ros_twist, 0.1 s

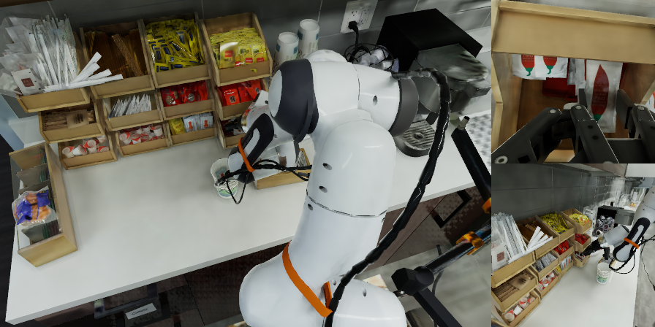R 661 -59 91, 72 11 -69, -14 99 1, 34. Camera -100 158 904, 58 -19 -79, -30 -95 1

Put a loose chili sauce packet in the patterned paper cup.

twist: {linear: {x: 0.003, y: 0.002, z: -0.001}, angular: {x: -0.02, y: 0.01, z: -0.02}}
gripper: {position: 0.034}
